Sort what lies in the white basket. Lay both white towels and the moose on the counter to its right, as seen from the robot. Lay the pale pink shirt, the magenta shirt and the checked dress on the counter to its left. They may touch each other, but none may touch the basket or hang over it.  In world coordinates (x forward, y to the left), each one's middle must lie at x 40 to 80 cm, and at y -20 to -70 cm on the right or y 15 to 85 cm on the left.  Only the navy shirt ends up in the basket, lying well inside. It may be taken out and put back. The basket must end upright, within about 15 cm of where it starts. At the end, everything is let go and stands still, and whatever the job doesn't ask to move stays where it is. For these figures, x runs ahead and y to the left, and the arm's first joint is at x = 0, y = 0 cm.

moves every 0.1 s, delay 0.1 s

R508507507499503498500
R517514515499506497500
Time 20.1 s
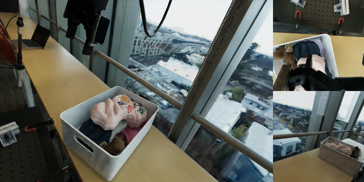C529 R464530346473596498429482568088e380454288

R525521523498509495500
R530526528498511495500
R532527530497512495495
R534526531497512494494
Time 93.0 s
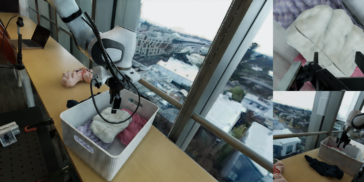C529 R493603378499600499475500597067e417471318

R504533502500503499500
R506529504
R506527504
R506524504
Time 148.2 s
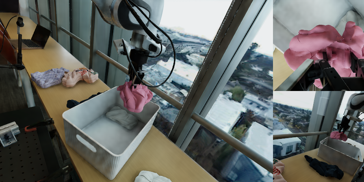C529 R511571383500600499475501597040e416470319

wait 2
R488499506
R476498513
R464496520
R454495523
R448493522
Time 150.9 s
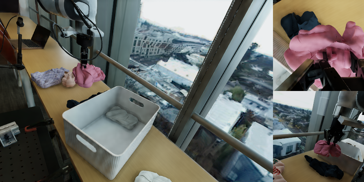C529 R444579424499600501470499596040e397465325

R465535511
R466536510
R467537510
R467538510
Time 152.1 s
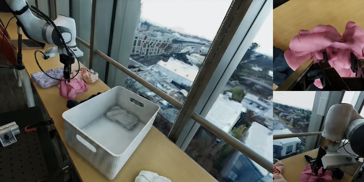C529 R418611436500600500469500595040e396477342

R491524506
R493519505
R493517504
R494514503
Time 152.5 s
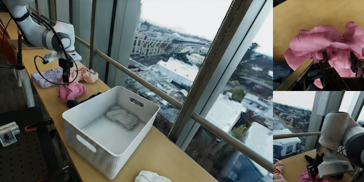C529 R416618437500600500469500595040e396480346

R495513503
R496512502
R496511502
R496511501
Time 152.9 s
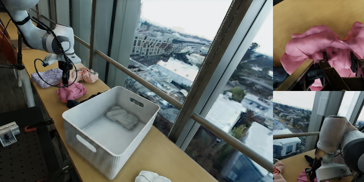C529 R415621438499600500469500595040e396482348

R496511501
R496511501
R497508501500501499514
R498505500500501499509
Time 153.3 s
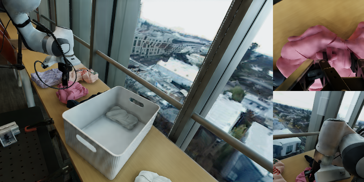C529 R414624438499600500469500595040e397484349

R499503500500501499509
hold
hold
hold
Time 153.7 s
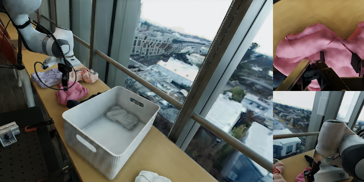C529 R414625439499600500469500595048e397485350

hold
hold
hold
hold
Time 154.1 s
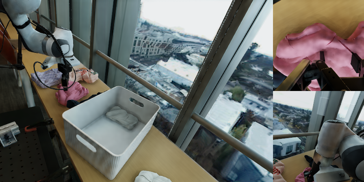C529 R414625439500600500470500595048e396485350

hold
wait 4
R501477499
R502455498
R512436494500500502506
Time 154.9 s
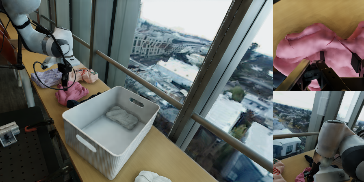C529 R414624439500600500470500595048e396484349

R521423486499499504506
R529427479499499506509
R532437475499498508505
R531454472499497508507
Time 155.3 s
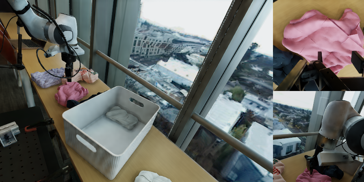C529 R422606439500600501471499596058e396477342

R529466472499496508500
R527476473499496508500
R527480473499496507500
R528483474500497507500
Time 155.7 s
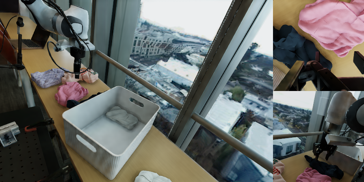C529 R435597433497600501471498596063e399472336

R530484475500497506500
R531485476500497506500
R533486477500497505500
R534487478500497505500
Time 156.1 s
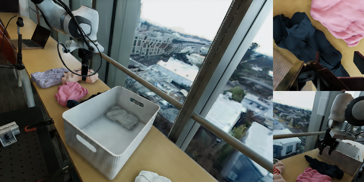C529 R446595427495600501471497596063e403471333

R535488479500497505500
R535489480500497505500
R535491481501497505500
R536493482501497505500
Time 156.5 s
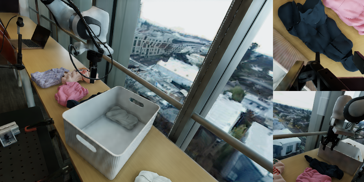C529 R459593420494600501471498596063e406471330

R536495483501497505500
R537497484501497506500
R537498485501497506500
R538499486501497506500
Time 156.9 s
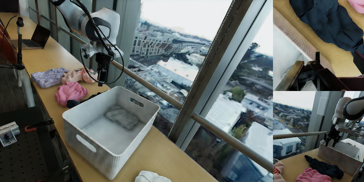C529 R471592414493600501471497596063e410472329

R539500486501497506500
R539500487501497506500
R539500487501497506500
R539500487502496506500
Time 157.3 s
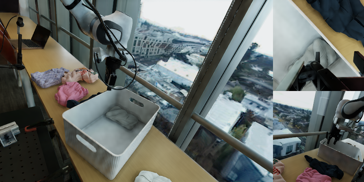C529 R484592408492600501471497596063e415475328

R539501488502496506500
R540501488502496506500
R540501488502497506500
R538501489502497505500
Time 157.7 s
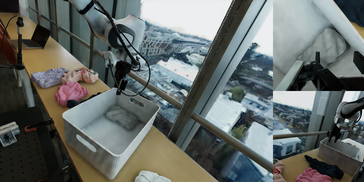C529 R496592402491600501470497595063e420479328

R533501491502497505500
R527500494502496505500
R517499499502496505500
R513499500503497505500
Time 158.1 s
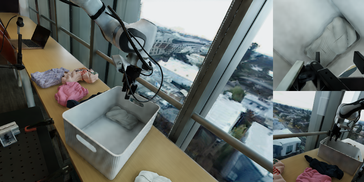C529 R506593398490599500470497595063e425483328

R511499500503497505500
R510498499503497505500
R510498498502497505500
R509498499502497505500
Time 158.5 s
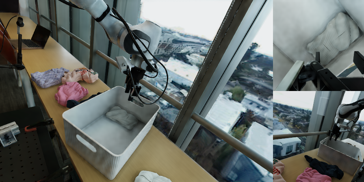C529 R510594397489599500470496595063e428485329

R508498499503497505500
R508498500503497504500
R507498499503497504500
R504498500503497504500
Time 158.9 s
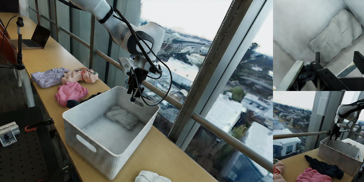C529 R513594396489599500470496595063e429487329

R501497501503497505500
R499497502502497505500
R499497502502497505500
R499497502503497504500
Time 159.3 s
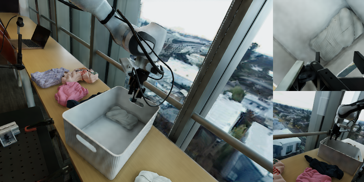C529 R514594395489599500470496595063e430488329

R499497502503498504500
R499498501502498503500
R499498501502499502500
hold
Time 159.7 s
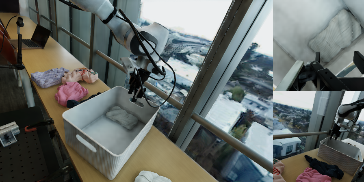C529 R514593395486599502468494595063e431489329

R498500502
R498500501
hold
hold
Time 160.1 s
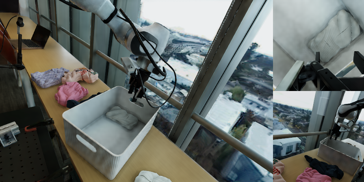C529 R514593396485599502468493594063e431489328

hold
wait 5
R497512500
R493524500499501499500
R491535501500502499500
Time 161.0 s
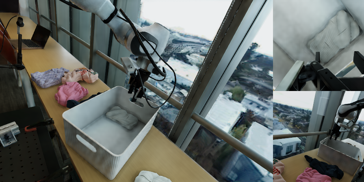C529 R514594396485599503468492594063e431489328

R489543502500503498500
R489545502500503498500
R488545502500504498500
R488543503500504497500
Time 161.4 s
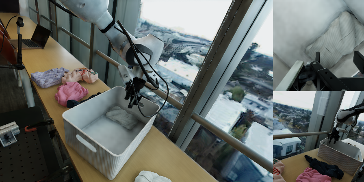C529 R511606396485599503468492594063e432491330

R488542503500505497500
R488542504500505497500
R489541503500504497500
R493530502500504498500
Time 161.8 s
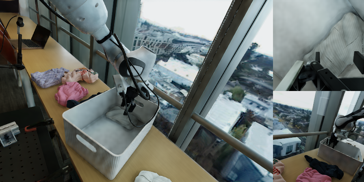C529 R508618396486599503470492595063e433495332

R495526502500503498500
R497522502500503498500
R497521503500503498500
R497519503500502498500
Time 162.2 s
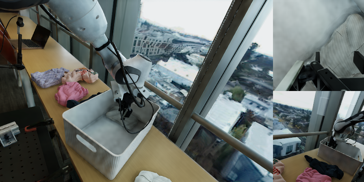C529 R506626396486599503471493595063e434498333

R497517503500502498500
R498514503500502498500
R499512503500502498500
R499512503500502498500
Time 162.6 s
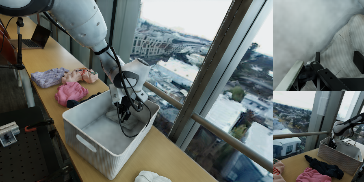C529 R505631397486599504471492595063e435500334

R500512503500502498500
R500512503
R500510503
R501507504
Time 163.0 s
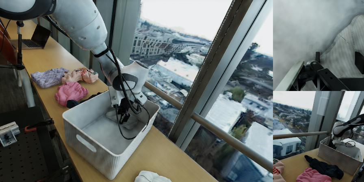C529 R505634396486599504471492595063e435502335

R501504504
R502502504500502498460
R502501504500502498460
R502501504500502498460
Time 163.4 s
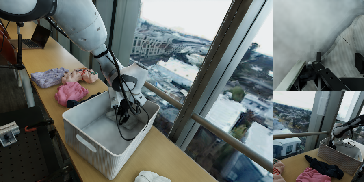C529 R504635397486599504471492596055e436502335

R501502503500502498460
R501502501499501498460
R501502499499501499461
R501502498499500499461
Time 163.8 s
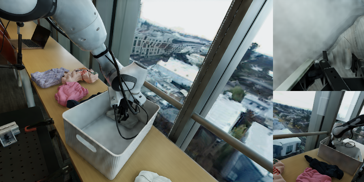C529 R505635398487599504473492596039e435502335

R501502498500500500461
R501502498
R501501498
R501501498
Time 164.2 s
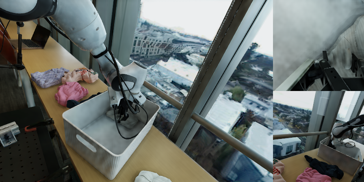C529 R505635398488599504473493596039e435502336

R501501498
R501501498
R501501498
R500501498
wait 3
R500478499
R499455500
R499431499
R496411499
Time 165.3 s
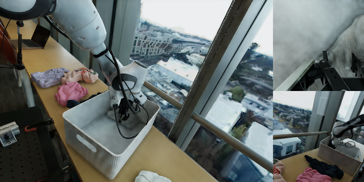C529 R506633398488599504473493596039e434501335

R492424498
R489423493498499500490
R488424488
R489418483496500499490
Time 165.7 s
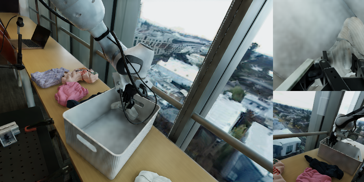C529 R508612399489599506473491596039e430491332

R490411479496500498490
R489431482496500498490
R488430480496500498490
R488430478495501497490
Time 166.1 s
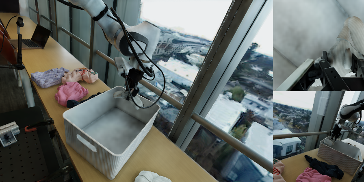C529 R509592396492599506472492596039e425481327

R489445482495501498490
R488461486496501499490
R487477490496501500490
R488489492496501500490
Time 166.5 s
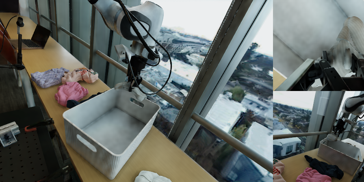C529 R509579393494600505471494596039e421476323

R489492494496501500490
R490491494497501500490
R491489496
R493490496
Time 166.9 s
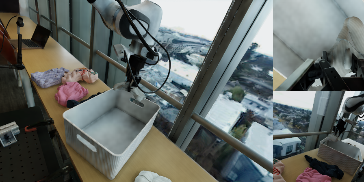C529 R508579392494600503472496596039e420475323

R496493497
R498497498
hold
R501503500
